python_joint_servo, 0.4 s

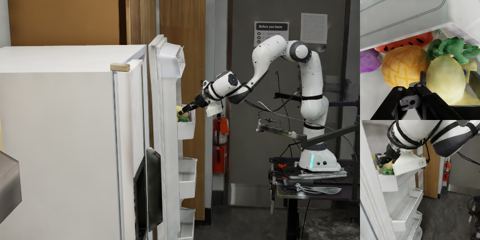R joints -23 9 41 -117 -82 144 103, 697 130 460, 75 -31 -58, 40 91 3, 61. Camera 406 2932 1142, 11 -96 -25, -99 -11 0
arm.servo_j([-0.401, 0.160, 0.710, -2.035, -1.430, 2.520, 1.799])
arm.gripper.move(0.061)

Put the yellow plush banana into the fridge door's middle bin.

arm.servo_j([-0.398, 0.160, 0.711, -2.032, -1.417, 2.512, 1.786])
arm.gripper.move(0.004)
